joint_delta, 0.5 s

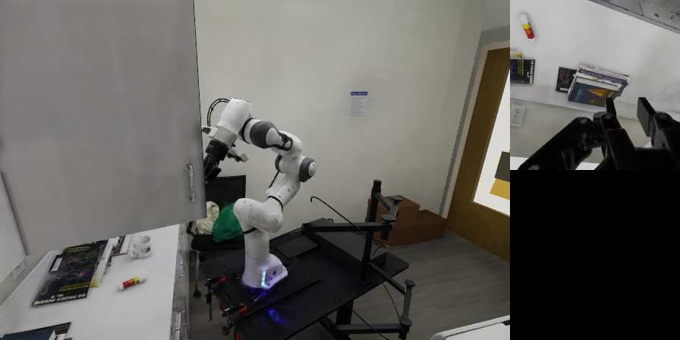R joints 14 -73 -1 -143 -7 102 10, 267 31 534, 54 3 -84, -3 100 1, 28. Camera 563 863 857, -51 -81 -29, -84 54 0

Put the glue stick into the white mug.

R517645309471410507338515
